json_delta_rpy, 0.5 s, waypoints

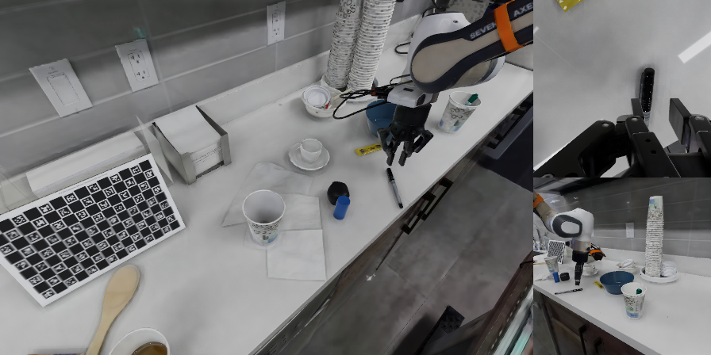R 477 -20 55, -18 17 -97, -66 -75 -1, 28. Camera 273 600 581, 52 -43 -74, -63 -78 1

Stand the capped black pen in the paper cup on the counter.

{"arm": {"position": {"x": -0.9, "y": 2.5, "z": -51.4}, "rotation": {"roll": 0.1, "pitch": 0.4, "yaw": 0.1}}}
